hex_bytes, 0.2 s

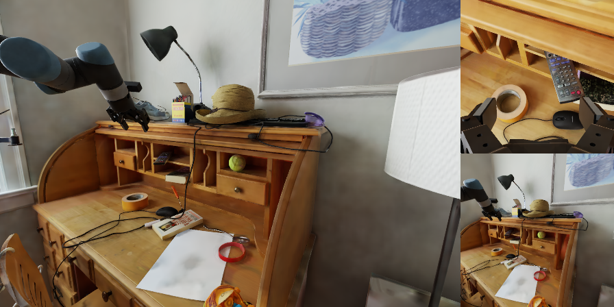R -372 42 748, 2 75 66, 99 7 -11, 75. Camera 444, 0 18 98, 100 -1 0

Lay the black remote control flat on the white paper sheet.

7199D0A5E8AC9396B31E0
